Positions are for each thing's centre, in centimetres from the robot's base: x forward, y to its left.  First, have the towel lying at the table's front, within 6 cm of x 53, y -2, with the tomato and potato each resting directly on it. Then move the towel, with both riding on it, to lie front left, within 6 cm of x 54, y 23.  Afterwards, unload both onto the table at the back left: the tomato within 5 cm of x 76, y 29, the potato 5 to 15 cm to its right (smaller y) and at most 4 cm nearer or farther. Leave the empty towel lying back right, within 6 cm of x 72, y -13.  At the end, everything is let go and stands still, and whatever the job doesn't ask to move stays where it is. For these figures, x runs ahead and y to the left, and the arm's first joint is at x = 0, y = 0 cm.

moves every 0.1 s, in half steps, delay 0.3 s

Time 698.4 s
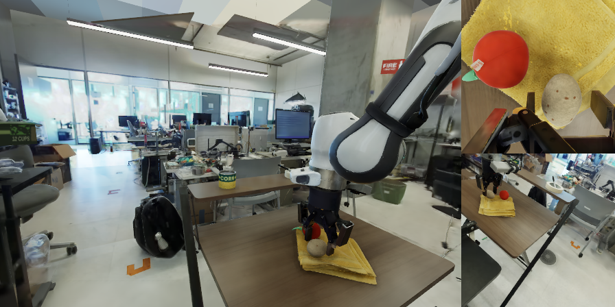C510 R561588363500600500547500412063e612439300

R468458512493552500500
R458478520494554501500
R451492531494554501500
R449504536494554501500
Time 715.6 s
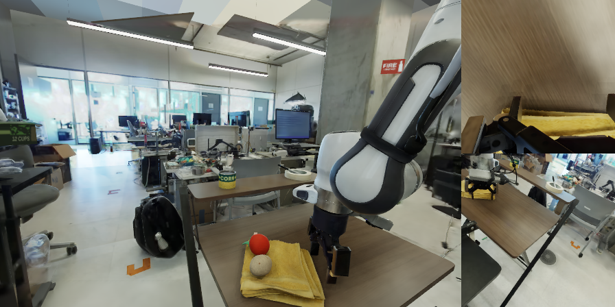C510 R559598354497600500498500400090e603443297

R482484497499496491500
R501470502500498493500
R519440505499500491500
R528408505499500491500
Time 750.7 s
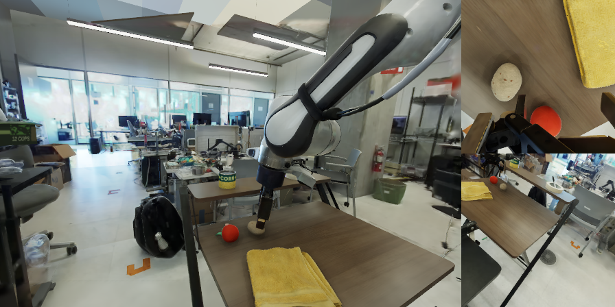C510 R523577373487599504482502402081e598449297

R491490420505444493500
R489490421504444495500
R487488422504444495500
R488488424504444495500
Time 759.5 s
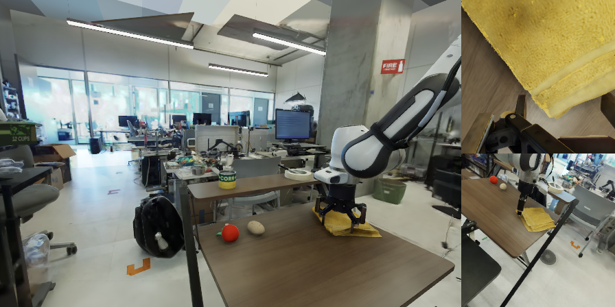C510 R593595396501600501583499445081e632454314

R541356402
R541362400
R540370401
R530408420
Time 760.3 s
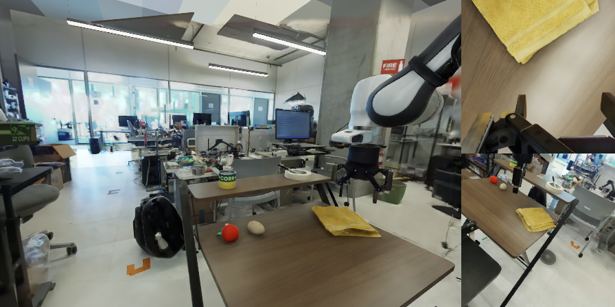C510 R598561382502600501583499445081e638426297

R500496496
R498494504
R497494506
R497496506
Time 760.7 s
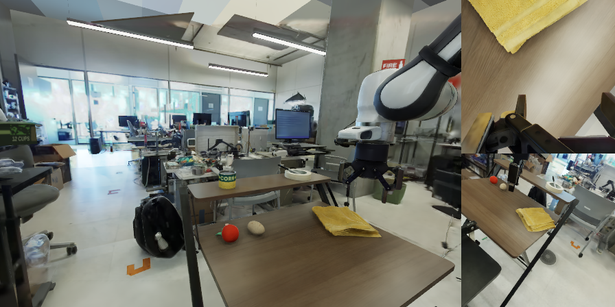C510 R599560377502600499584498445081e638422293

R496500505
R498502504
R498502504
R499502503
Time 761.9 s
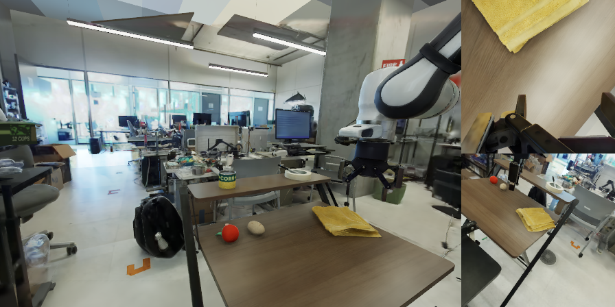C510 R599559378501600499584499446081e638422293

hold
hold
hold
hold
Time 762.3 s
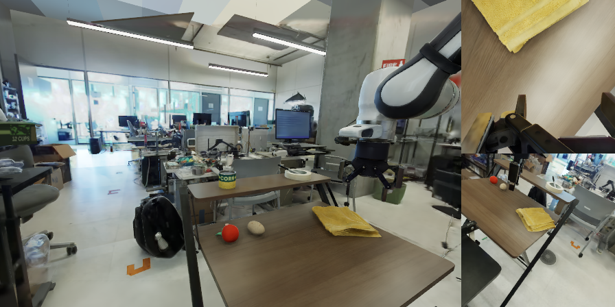C510 R599559377501600499584499446081e638422293

hold
hold
hold
hold
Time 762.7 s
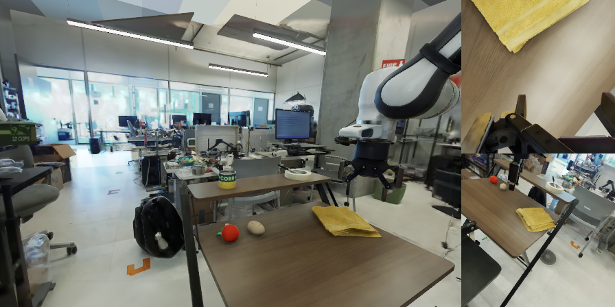C510 R599559377501600499584499446081e638422293

done
